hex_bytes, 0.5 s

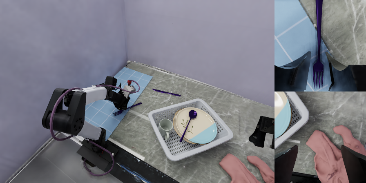R 470 470 185, 21 76 62, 95 -1 -31, 86. L -85 659 490, 57 76 31, 49 -1 -87, 29. Camera 703, -1 73 68, 100 1 0

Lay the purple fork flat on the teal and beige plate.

80080080080080080000574C7F68C58077FA7FAB81
